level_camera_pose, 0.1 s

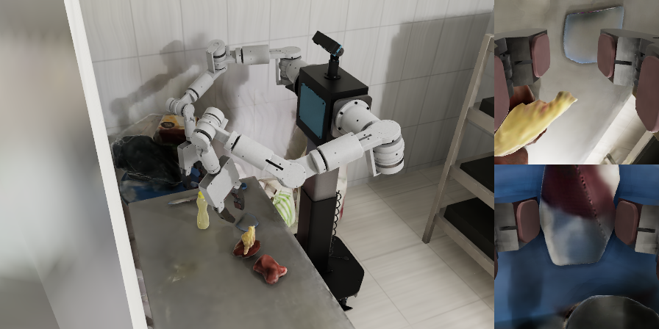R -267 1379 1811, 1 100 1, -66 1 -75, 66. L -47 1130 1313, 23 93 29, 57 -36 74, 53. Camera 1232, 0 56 83, 100 0 0
R433845703501600501434501425066 L488782578523593529557464574053

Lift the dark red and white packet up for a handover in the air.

R434845703501600501431501428066 L488783579523593529557463573053
